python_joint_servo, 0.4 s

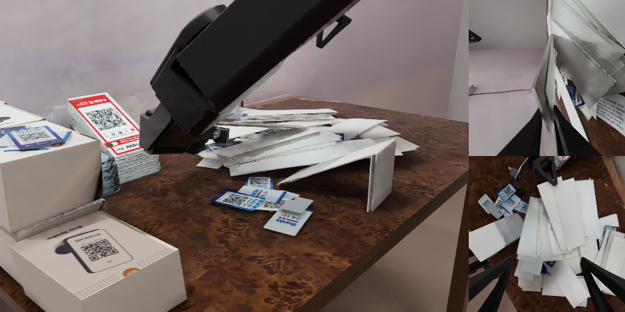R joints -76 39 89 -105 -77 -2 62, 430 -79 263, 17 36 -92, 91 -42 0, 99. L joints 46 -20 -74 30 -31 34 63, 539 101 97, 19 -97 -14, 0 14 -99, 15. Camera -189 734 358, 68 -65 -33, -69 -72 -1
right.servo_j([-1.324, 0.677, 1.548, -1.837, -1.347, -0.031, 1.082])
right.gripper.move(0.099)
left.servo_j([0.799, -0.355, -1.298, 0.523, -0.534, 0.591, 1.094])
left.gripper.move(0.015)

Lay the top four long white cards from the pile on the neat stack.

right.gripper.move(0.100)
left.servo_j([0.794, -0.279, -1.255, 0.350, -0.480, 0.646, 1.244])
left.gripper.move(0.000)
